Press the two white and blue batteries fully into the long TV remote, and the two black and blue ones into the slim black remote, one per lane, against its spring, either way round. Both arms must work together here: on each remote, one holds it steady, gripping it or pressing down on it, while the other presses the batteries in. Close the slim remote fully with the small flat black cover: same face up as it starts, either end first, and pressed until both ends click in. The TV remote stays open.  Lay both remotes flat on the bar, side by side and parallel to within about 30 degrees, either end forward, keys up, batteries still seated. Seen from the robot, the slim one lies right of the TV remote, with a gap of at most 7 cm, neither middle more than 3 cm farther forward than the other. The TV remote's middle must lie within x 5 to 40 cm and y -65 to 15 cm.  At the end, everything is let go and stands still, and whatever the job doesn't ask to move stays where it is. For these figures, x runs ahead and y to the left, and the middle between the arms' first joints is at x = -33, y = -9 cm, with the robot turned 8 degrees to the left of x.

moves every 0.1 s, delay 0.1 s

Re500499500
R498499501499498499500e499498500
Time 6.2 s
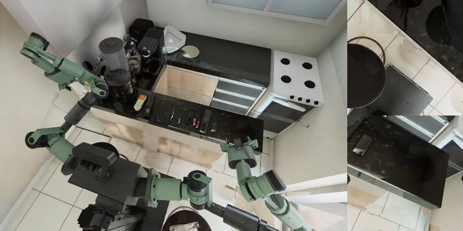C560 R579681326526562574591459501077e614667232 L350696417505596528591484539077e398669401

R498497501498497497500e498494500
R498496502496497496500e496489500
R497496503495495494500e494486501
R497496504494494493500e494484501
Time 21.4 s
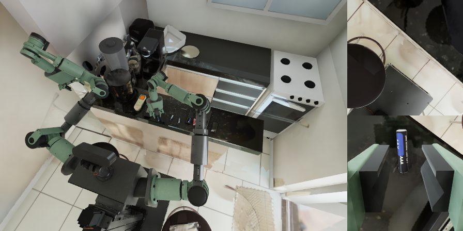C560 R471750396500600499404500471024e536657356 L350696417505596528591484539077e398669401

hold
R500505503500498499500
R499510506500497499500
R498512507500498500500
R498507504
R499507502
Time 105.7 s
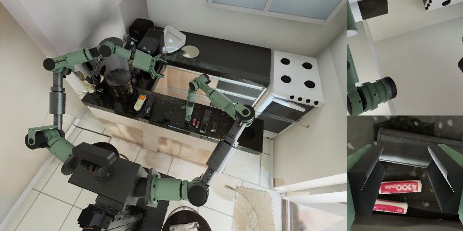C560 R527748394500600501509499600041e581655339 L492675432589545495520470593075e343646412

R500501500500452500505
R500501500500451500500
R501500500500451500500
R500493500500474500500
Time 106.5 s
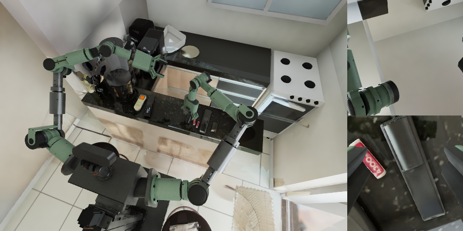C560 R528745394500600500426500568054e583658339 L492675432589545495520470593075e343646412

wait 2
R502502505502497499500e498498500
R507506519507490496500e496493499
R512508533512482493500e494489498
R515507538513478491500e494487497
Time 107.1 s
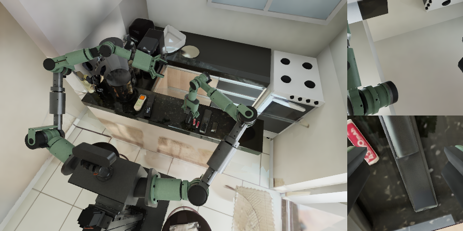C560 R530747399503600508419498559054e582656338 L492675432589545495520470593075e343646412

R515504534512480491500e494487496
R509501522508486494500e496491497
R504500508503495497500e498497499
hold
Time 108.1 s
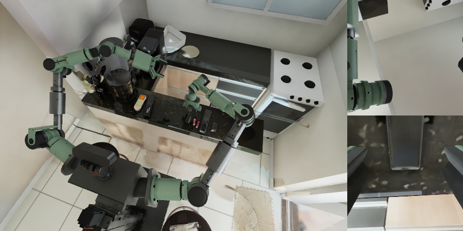C560 R535749412510597524407500536054e580652337 L492675432589545495520470593075e343646412

R501510502
R500509501
R500512501
R501510500
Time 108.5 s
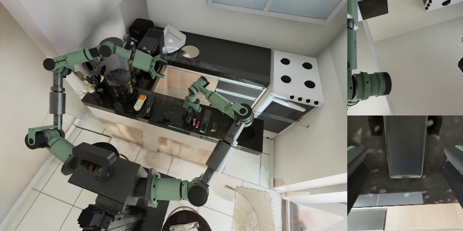C560 R535754412510597524407500536054e580654339 L492675432589545495520470593075e343646412

R500508500
R500509500
R500508500
R500506500
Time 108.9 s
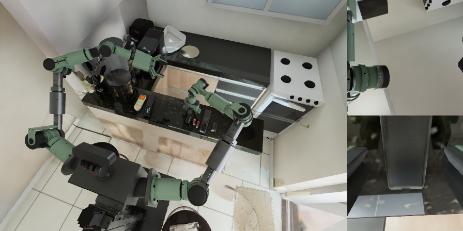C560 R536758412510597524407500536054e580656340 L492675432589545495520470593075e343646412

R500503500
R500502500
R500501500500500500492
R500500500500500500492
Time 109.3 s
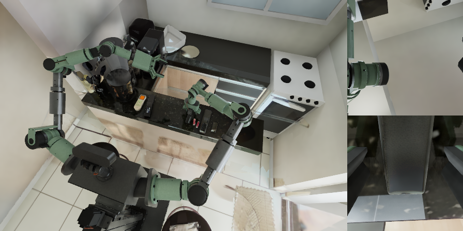C560 R536759412510597524407500536053e580657340 L492675432589545495520470593075e343646412

R500500500500500500484
R500500500500500500484
R500500500500500500484
R500500500500500500484
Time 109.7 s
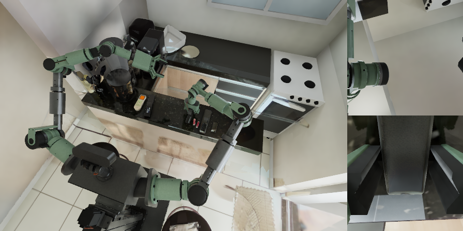C560 R535760412510597524407500536036e580657340 L492675432589545495520470593075e343646412

R500500500500500500492
R500500500500500500492
R500481500500500501492
R500461500
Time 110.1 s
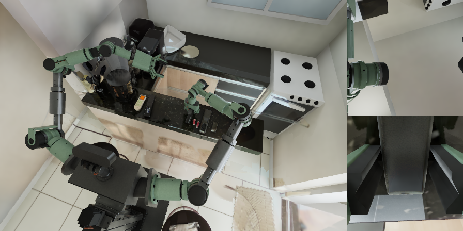C560 R536759412510597524407501536036e580656340 L492675432589545495520470593075e343646412

R496463504
R492472506
R490475507
R489475508
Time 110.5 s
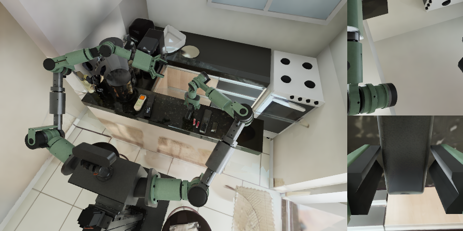C560 R534745414509597524407500537036e578651338 L492675432589545495520470593075e343646412

R494485504
R499496501
hold
hold
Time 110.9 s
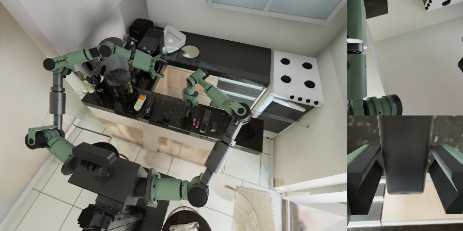C560 R531739416509597524407499536036e576650339 L492675432589545495520470593075e343646412

R494502499499501503490e500503502
R477505497496505512490e505513505
R457505495493511523490e511525508
R444499495489516533490e517535509
R439486499486520541490e521543508
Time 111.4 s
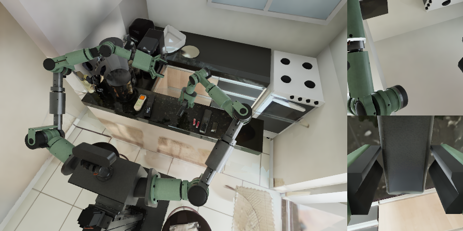C560 R518740414487598516414481548036e579657341 L492675432589545495520470593075e343646412

R445468507484523545490e523548504
R461450517483524547490e523550501
R483438525482524547490e523550497
R507433531482523545490e522546493
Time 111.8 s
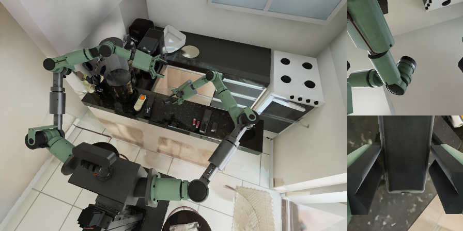C560 R497723418430571508462454580036e588677342 L492675432589545495520470593075e343646412

R527435532485521540490e519540490
R538443529488517534490e517533489
R538458522492512526490e511524491
R526476512495507515490e507514494
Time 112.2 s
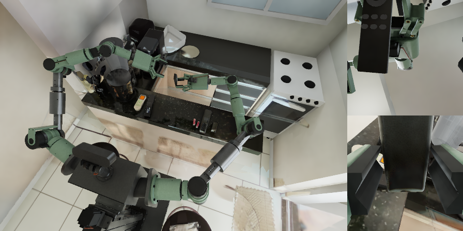C560 R508697431406527522512466593036e596692339 L492675432589545495520470593075e343646412

R511492504498503505490e502505498
R502499501
hold
hold
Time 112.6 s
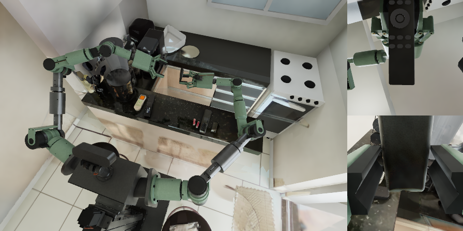C560 R512692433405519525519470593036e598696338 L492675432589545495520470593075e344646412

hold
L514501498e514500498
L544504492e544502492
L565508483e564505486
L553509482e552507487
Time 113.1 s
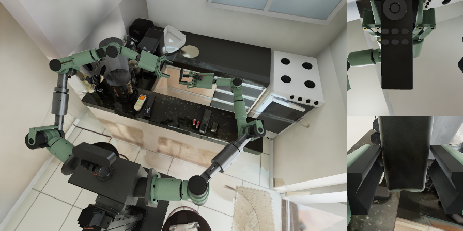C560 R512692433405519526519470593036e598696337 L504676431589545496520470593075e354647411

L523506490e523504494
L504502499
hold
hold
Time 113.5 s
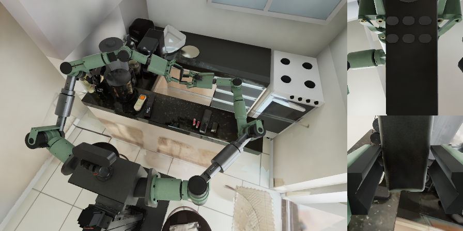C560 R512692433405519526519470593036e598696338 L514678426589546495521470593075e366648408

hold
L501499500
L501499501
L501499502
L501500501500500500492e502507504
L501500500500500500492e501507504
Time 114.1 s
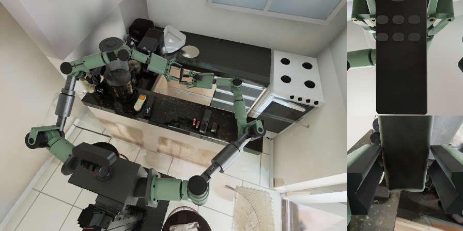C560 R512692433405519526519470593036e598696338 L514677428589545495520470593074e366648408

L500501500500500500484
L500500500500500500484
L500500501500500500484
L500501499500501500484
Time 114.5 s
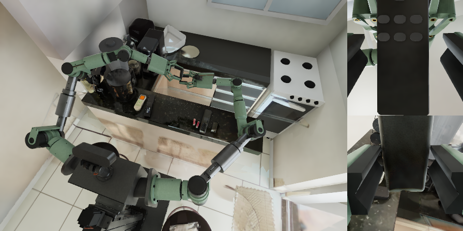C560 R512692433405519526519470593036e598696337 L514677428589545495520470593051e366650409

L500500500500500500484
L500500500500500500484
L500499500500500500484
L500500500500500500492
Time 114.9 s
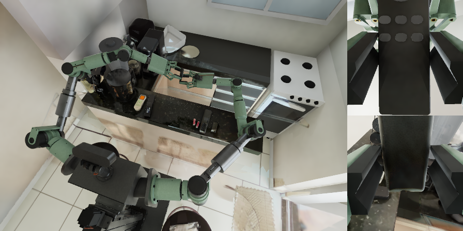C560 R513693433405519526519470593036e598696337 L514678428589545495521470593036e366650409

L500500500500500500492
L500500500500500500492
hold
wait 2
R500500500500500500540
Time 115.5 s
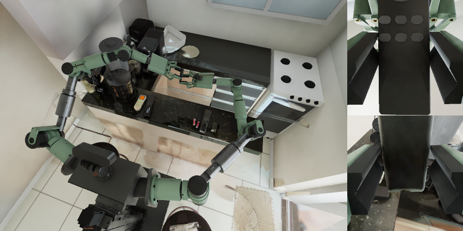C560 R513693433405519526519470593036e598696338 L514678428589545495521470593036e366650409

R500500500500499500540
R500500500500500500533
R500500500500500500513
hold
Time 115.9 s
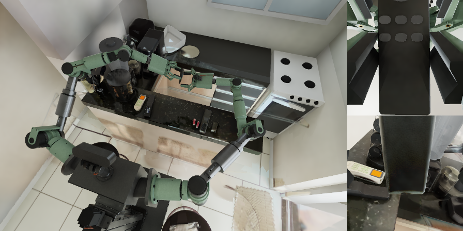C560 R512692433405519525519470593075e597696338 L514678427589546495521470593036e366650409

hold
hold
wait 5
R518502497e503499497
R552504491e509497491
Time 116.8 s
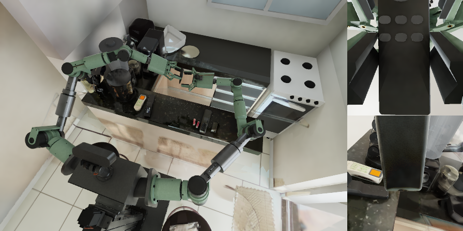C560 R514693433405519525519470593076e598696337 L514678427589546495521470593036e366650409

R558503488e510497490
R528501493e505499494
R505500499
hold
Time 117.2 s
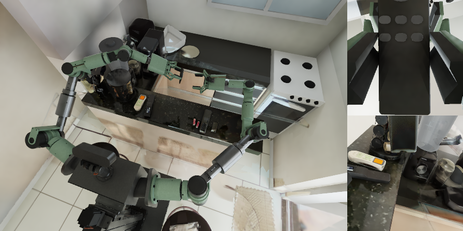C560 R530694430405519526519470593076e600695335 L514678427589546495521470593036e366650409

hold
hold
L501506497502501502490e503500499
L503521488508506506490e510500496
L504540476516511511490e518501492
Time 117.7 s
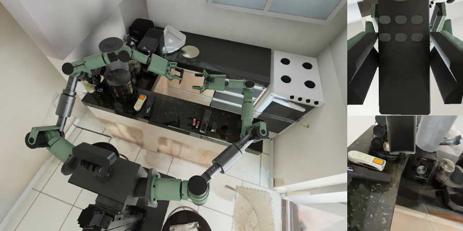C560 R530694430405519526519470593076e600695335 L515680426588548494523468592036e368650408

L503557467523516515490e525501488
L499569463528522519490e531502484
L493575464531525522490e535504480
L487576466533528523490e537505477
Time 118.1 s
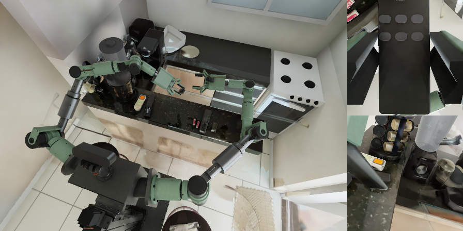C560 R530694430405519526519470593076e600695335 L515706412571570494557448564036e379651403

L482573472534530524490e537506475
L478566479533531525490e537508473
L476556485531531525490e535509472
L477545491528529523490e531509472
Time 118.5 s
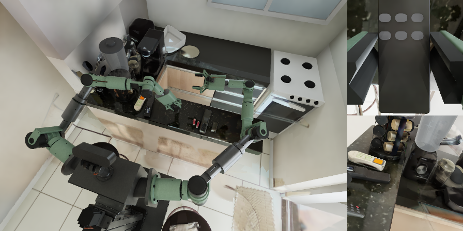C560 R530694430405519526519470593076e600695335 L506736402541591510591459502036e394654392

L480534495525525521490e526508475
L484523498520521517490e521508478
L489515499514516513490e515506484
L494507500508508508490e509504490
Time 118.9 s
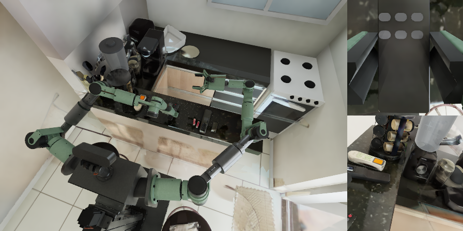C560 R530694430405519526519470593076e600695335 L498750399521593530591493459036e405658383

L498502500503503503490e504502496
hold
hold
hold
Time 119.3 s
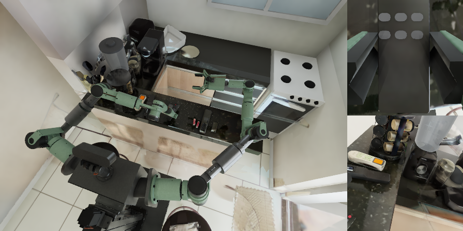C560 R530694430405519526519470593076e600695335 L497751399518592534589500454036e407659381

hold
L500505500e500501500
L500513500e502505502
L500515500e502506503
L500508500e501503501
hold
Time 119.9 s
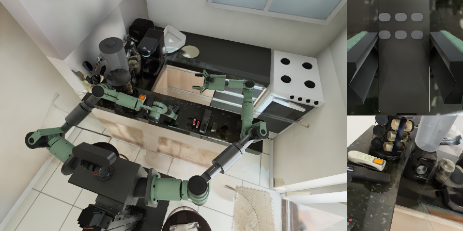C560 R530694430405519526519470593076e600695335 L497755400517592534589500454036e407660381

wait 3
L500501500
L500502500
L500502500
L500503500
L500502500
L500502500
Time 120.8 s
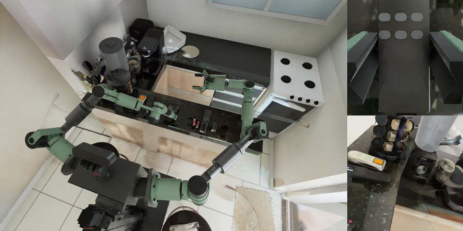C560 R530694430405519526519470593076e600695335 L497756400518592534589500454036e408660381

L500502500
L500503500
L500503500
L500502499
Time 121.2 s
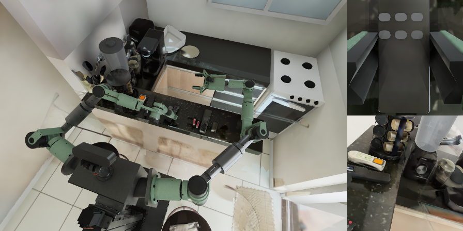C560 R530694430405519526519470593076e600695335 L497757400518592534589500454036e408661381

L500502500
L500502500
L500503500
L500503500e499505505
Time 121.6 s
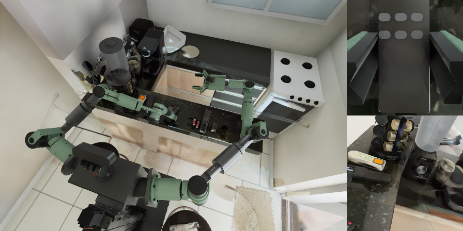C560 R530694430405519526519470593076e600695335 L497758400518592534589500454036e408661381

L500502500e499505505
L500502500
L500503500501500499490
L500503500
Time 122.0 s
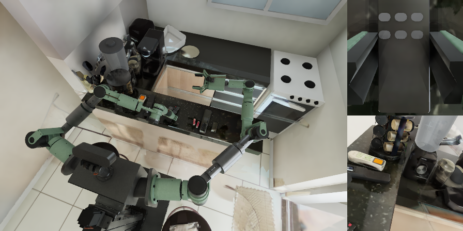C560 R530694430405519526519470593076e600695335 L497759400518592535589500454036e408663382

L500500500
hold
hold
hold
L500500500500500500516
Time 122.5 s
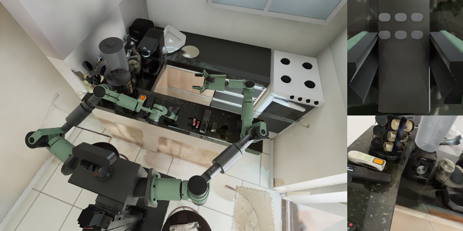C560 R530694430405519526519470593076e600695335 L498759400519591536589500454036e408663383

L500501500500500500516
L500500500500500500513
hold
hold
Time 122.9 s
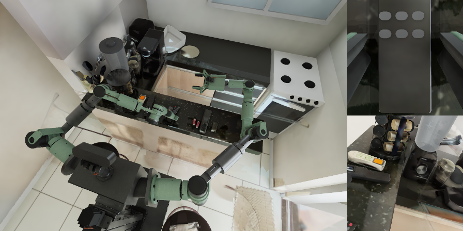C560 R530694430405519526519470593076e600695335 L497759400519592536589500454050e408662382

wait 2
L500492500
L500483500
L500479500
L500479500
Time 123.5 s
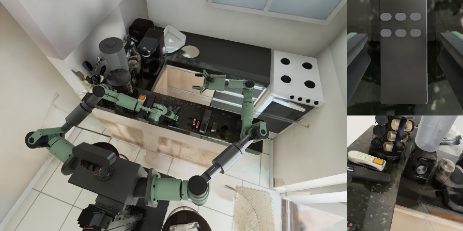C560 R530694430405519526519470593076e600695335 L497756400518592535589500453050e407661382

L491480506500500500516
L483481511500500500516
L489489508500500500512
L498497502
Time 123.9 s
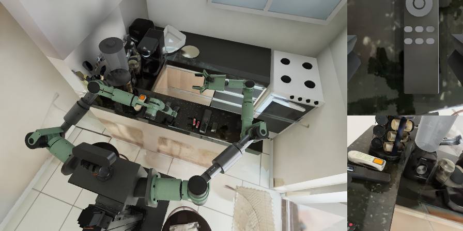C560 R530694430405519526519470593076e600695335 L493747403518592536589500454064e403656384

hold
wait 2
L496500502500499500500e497496500
L486499507502496499500e491485499
L472499514503493500500e484474497
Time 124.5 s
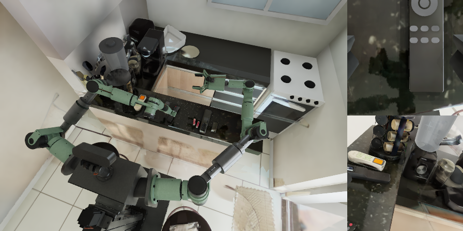C560 R530694430405519526519470593076e600695335 L491747403518591536589500455065e401653384

L459499521502491500500e478466495
L447499524502487500500e473461493
L439499525501485500500e472462491
L440500522500485499500e472466490
